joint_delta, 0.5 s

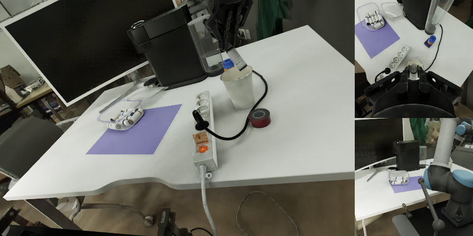R joints -232 -61 84 -110 -67 -97, 582 -373 202, 27 29 -92, 70 -71 -2, 20. Camera 40 -443 361, 76 42 -50, 24 -89 -39

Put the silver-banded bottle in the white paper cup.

R452545509558673424480
